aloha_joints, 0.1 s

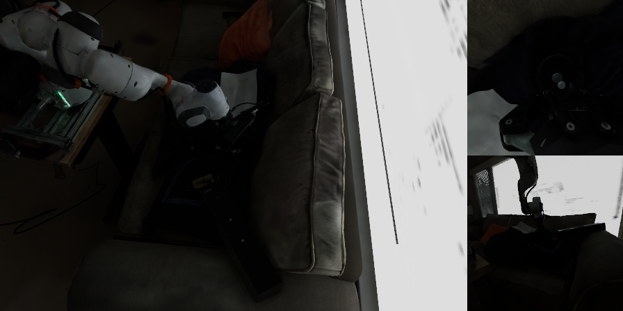R joints -41 64 39 -96 -65 152 -121, 704 -36 134, 26 6 -96, -41 -90 -16, 28. Camera 905 -796 1269, -14 53 -84, 97 26 0
[-0.719, 1.120, 0.675, -1.668, -1.138, 2.650, -2.108, 0.32]

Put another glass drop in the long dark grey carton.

[-0.689, 1.188, 0.666, -1.582, -1.144, 2.648, -2.148, 0.31]
